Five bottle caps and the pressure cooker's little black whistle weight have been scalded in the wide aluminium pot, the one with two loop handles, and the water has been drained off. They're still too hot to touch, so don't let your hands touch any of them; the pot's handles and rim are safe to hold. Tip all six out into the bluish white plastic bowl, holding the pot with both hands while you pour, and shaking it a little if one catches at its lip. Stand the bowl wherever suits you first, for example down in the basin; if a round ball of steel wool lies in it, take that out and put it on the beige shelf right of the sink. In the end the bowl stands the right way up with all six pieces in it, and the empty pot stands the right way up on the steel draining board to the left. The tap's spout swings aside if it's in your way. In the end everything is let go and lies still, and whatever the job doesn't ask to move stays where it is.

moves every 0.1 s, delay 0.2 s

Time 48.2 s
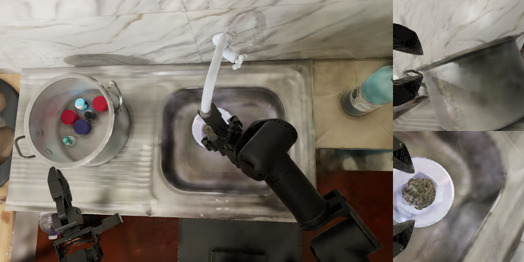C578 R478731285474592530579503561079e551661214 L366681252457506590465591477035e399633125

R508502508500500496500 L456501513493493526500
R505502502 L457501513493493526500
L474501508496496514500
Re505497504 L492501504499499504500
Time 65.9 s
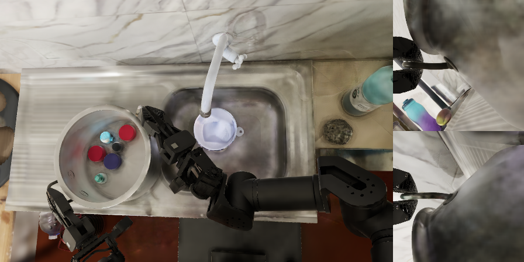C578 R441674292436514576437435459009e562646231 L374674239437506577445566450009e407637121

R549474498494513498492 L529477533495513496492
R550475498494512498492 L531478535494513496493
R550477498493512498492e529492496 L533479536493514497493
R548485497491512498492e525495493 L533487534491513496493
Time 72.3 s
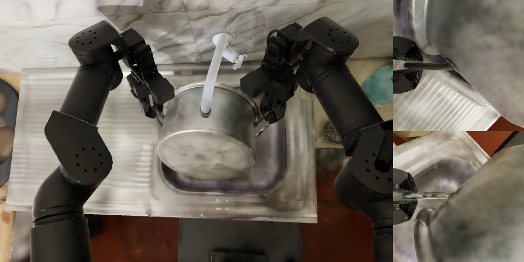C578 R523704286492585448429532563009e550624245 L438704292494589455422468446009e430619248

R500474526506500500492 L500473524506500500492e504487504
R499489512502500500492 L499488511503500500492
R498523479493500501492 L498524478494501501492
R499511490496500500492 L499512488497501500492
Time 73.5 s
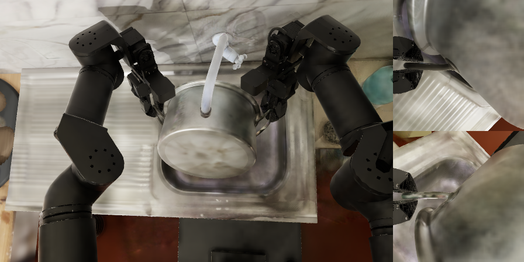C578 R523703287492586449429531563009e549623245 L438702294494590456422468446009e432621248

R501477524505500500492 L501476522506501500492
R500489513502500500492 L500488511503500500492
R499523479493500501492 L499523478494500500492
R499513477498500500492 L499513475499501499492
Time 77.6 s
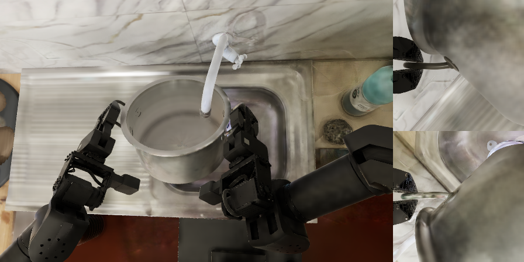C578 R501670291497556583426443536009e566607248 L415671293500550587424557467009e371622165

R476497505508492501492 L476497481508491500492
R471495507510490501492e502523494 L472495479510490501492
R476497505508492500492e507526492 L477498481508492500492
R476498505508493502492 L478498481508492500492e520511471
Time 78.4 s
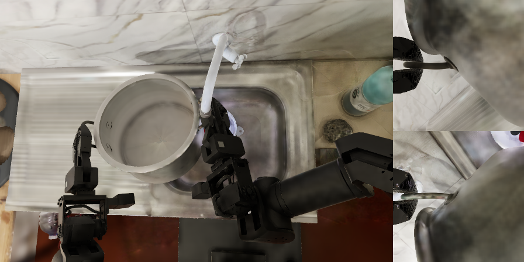C578 R480668295475533591423436502009e566623244 L397668277477526594431564465009e386632138

R474495505508493503493 L480498482508492502493
R474496504507492503493 L481499481507492502492
R466494505509490503492e496519491 L476496477509490503492
R472496503507492502492e498520490 L480498480507491502493
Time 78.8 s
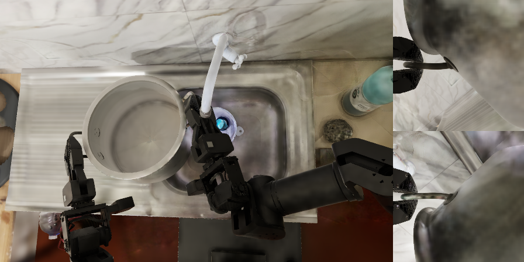C578 R470667297463521591426434486009e565630241 L389666270466513593433566466009e394636131

R475499500504493503493 L483501479505492502493
R469499499504491504493 L481500474505491502492
R465501497504490503493 L479503469504490502493
R465502495503490502493e491515491 L480505468503489502492
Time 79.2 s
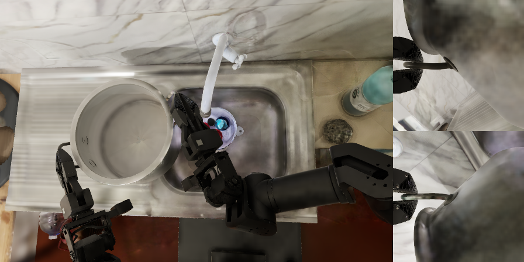C578 R458668298452513587431434471008e564636239 L381667260454505589435567463009e403639126

R464502495503490502493e492517490 L481506467503489502492
R465503494502490503493 L481505467503490501492
R463503493501490503493 L481506467502490501492
R462503493502490503493 L482506468502489502492
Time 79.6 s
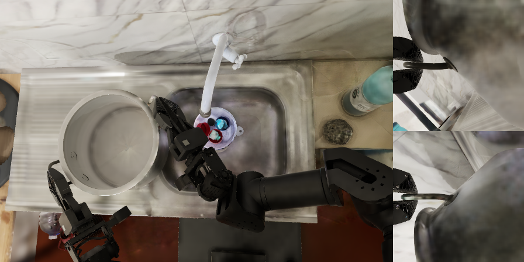C578 R445671296439509579437434459008e560641236 L374670247441501581440567456009e412640121

R465502494502491502493e485513491 L484506471502490502492
R477499496502495502493e491512491 L490503482501494501492e499500500
R485502497501497503493 L492504489501497501492e491500504
R486505497501498502493 L492508491501498502492
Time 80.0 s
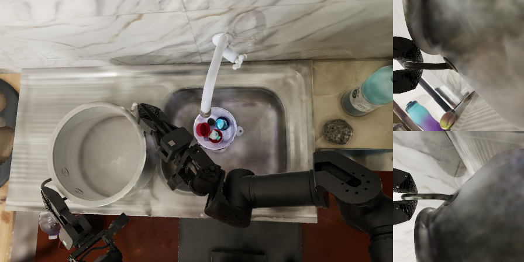C578 R433674293431507572443434451008e555644234 L369673236431499573446567450009e418641119

R487507496500498501493 L493511491
R488504497e493511490 L493508492501498501492
R490502498501498501493e495511489 L495505494e492501505
R493501499 L496503497e489501506
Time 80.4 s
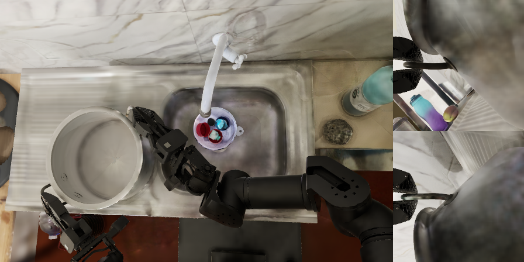C578 R429678291428507570445434449008e552647231 L366678233430498571446567448009e416642120

R496501499 L497503499
R496501499 L497503499
R495500499 L496502499
R495501499e496508491 L496502499
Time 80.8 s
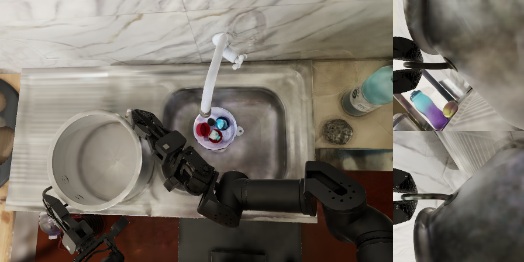C578 R427681291428506569445434449008e551651228 L365680232429498571447567448009e415643122

R496501499e498508492 L497501499
R498501500
R499501499
hold
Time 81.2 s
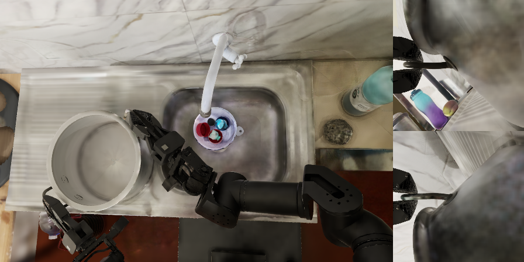C578 R426680291428504569446434448009e550652226 L365681231429497571446567449009e415643122

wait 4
R499501499499500500526 L500500500500500500527
R499501499499500500526 L500500500500500500527
R499498500500500501523 L500500500500500500523
R500497501501500501510 L501501500500500500509
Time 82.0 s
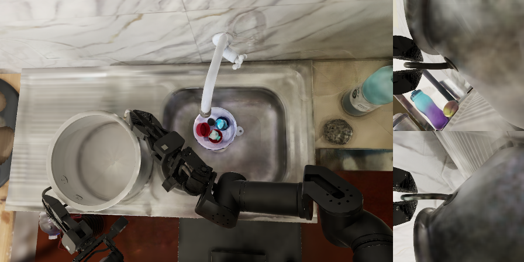C578 R426681290428506569446433449025e550653226 L364681231429497571446567449026e414643122

R500498501
hold
hold
hold
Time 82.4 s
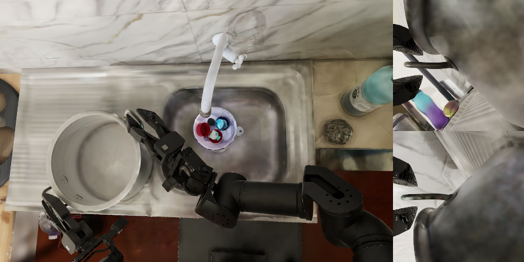C578 R426681290428505569446433449034e552653225 L364681231429497571446567449034e416642121

R515498489 L512501486
R530498477 L524501471
R538502470 L530505461
R536501468 L530505461
R521501480e525505491 L518504477
R507503492e510504493 L506503492
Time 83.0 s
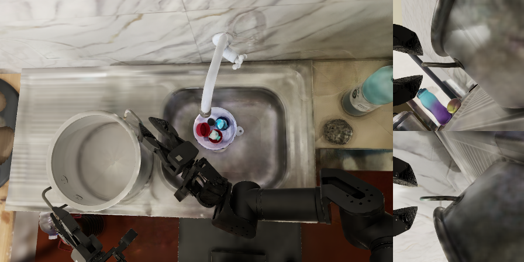C578 R439679281428504569446433448034e561653225 L375681219429495571445567450034e421640117

hold
hold
hold
hold
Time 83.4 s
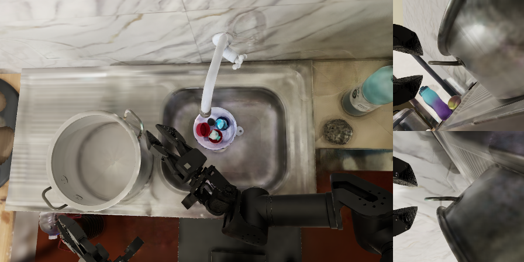C578 R441680279428505569446433448034e566654223 L376682217429497571446567449034e423638115

hold
hold
hold
hold
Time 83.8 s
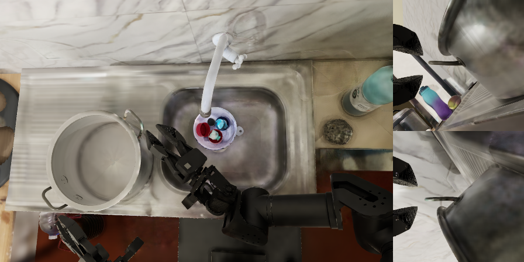C578 R441680279428505569446433448034e566654223 L376682217429497571446567449034e423638115

hold
hold
hold
hold
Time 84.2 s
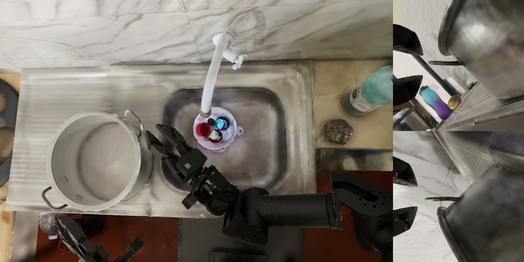C578 R441680279428505569446433448034e566654223 L376682217429497571446567449034e423638115

hold
hold
hold
hold
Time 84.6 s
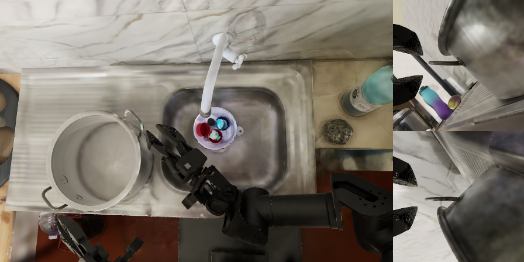C578 R441680279428505569446433448034e566654223 L376682217429497571446567449034e423638115

done
